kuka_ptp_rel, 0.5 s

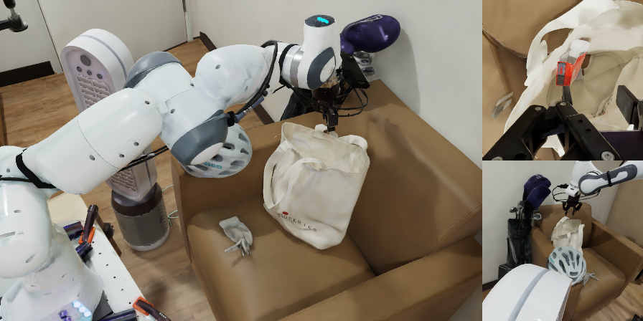R joints -14 63 29 -59 -39 125 -132, 821 11 201, 20 -10 -98, -49 -87 -1, 50. Camera 35 -584 1050, 42 54 -73, 79 -61 0

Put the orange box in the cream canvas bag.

PTP_REL {A1 -0.24, A2 0.04, A3 0.42, A4 -0.01, A5 -0.38, A6 -0.19, A7 0.07}
